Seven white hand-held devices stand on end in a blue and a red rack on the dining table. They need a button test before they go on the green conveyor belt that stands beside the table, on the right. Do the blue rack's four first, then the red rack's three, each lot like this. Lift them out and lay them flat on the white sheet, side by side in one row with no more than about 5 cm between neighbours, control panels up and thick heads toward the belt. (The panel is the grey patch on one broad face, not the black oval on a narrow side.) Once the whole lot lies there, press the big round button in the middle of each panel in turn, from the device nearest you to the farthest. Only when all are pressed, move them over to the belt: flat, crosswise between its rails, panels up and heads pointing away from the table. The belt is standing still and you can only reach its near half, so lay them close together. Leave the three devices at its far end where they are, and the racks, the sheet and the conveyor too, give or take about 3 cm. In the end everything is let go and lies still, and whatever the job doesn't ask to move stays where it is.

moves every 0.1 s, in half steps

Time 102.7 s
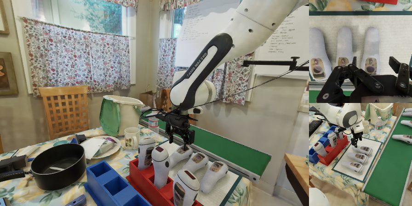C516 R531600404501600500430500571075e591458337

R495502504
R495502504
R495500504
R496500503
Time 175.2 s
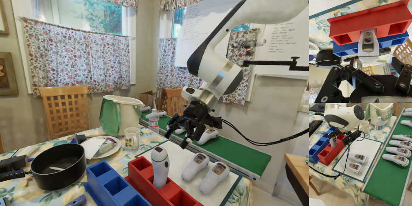C516 R516572365440569460548492413084e612438341

R497512496
R497512496
R498510499
R496506503
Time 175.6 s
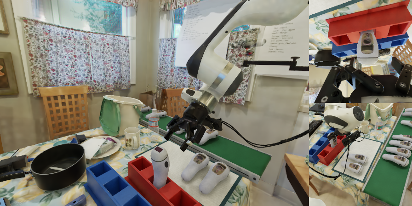C516 R516574364440569460549492413084e612439341

R497502505
R496498507
R495496506
R496498503
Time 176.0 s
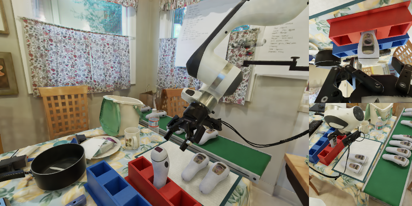C516 R516574364440570460549493413084e611439341

hold
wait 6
R488508496
R479518493500496500500
R462538482
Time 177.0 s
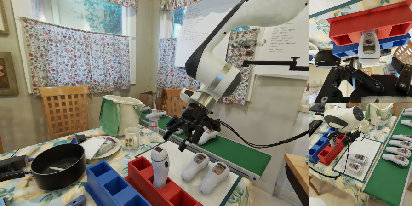C516 R515575364440570460549493413084e610440341

R450554474
R445564467
R445566467
R457556475
